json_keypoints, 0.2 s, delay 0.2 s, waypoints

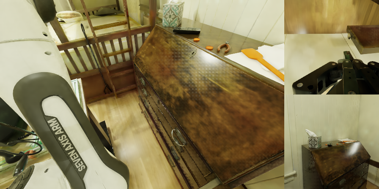R 130 -641 -4, 21 -38 -90, 98 1 22, 0. Camera 261 -635 536, 25 65 -72, 89 -44 -9
{"arm": {"points": [104.8, -595.8, 103.8, 120.0, -641.5, -6.5, 139.5, -641.2, -2.1]}}

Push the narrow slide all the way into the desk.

{"arm": {"points": [129.7, -607.9, 63.8, 147.8, -652.8, -46.4, 167.3, -652.3, -41.6]}}
